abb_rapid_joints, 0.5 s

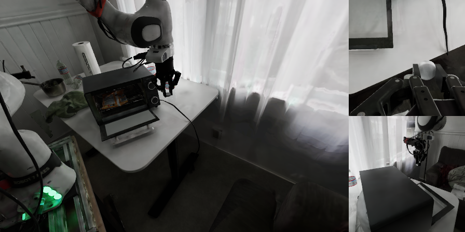R joints -21 5 25 -131 -4 137 109, 523 41 191, 0 0 -100, 99 -17 0, 27. Camera 197 -503 565, 42 65 -63, 81 -59 -7
MoveAbsJ [-20.5,5.2,25.1,-131.4,-4.4,137.3,108.6], vmax, fine, tool0;
g_MoveTo 27.0;

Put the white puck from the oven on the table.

MoveAbsJ [-16.4,17.9,20.1,-130.9,-13.7,147.9,126.4], vmax, fine, tool0;
g_MoveTo 0.0;
